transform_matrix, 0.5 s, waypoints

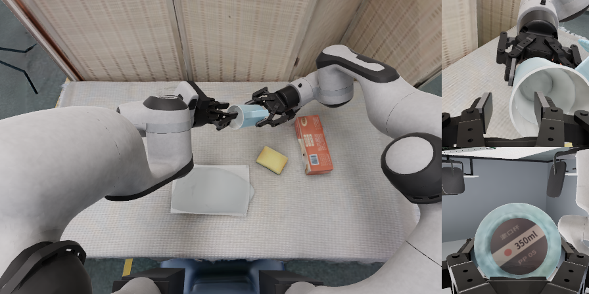R 561 -89 194, -49 87 0, -87 -49 0, 66. L 553 -7 227, 43 -75 -50, -81 -57 16, 40. Camera 154 3 852, 40 1 -92, 3 -100 0
right matrix: 0.001 -0.870 -0.493 0.561 0.002 -0.493 0.870 -0.089 -1.000 -0.002 0.002 0.194; gripper: 0.066
left matrix: 0.408 -0.806 0.428 0.553 -0.335 -0.569 -0.751 -0.007 0.849 0.164 -0.502 0.227; gripper: 0.040

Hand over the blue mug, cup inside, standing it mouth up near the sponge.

right matrix: 0.001 -0.870 -0.493 0.561 0.002 -0.493 0.870 -0.089 -1.000 -0.002 0.002 0.193; gripper: 0.026
left matrix: 0.408 -0.806 0.428 0.553 -0.335 -0.569 -0.751 -0.007 0.849 0.164 -0.502 0.229; gripper: 0.000
